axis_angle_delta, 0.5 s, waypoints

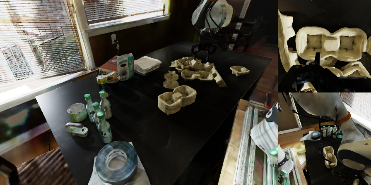R 393 -415 177, 3 -8 -100, 88 47 -1, 74. Camera 199 506 540, 50 -64 -58, -80 -59 -4

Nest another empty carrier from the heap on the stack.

position: 0.8 -2.2 -4.0; rotation: 0.07 -0.14 -0.99 1.6; gripper: 7.4
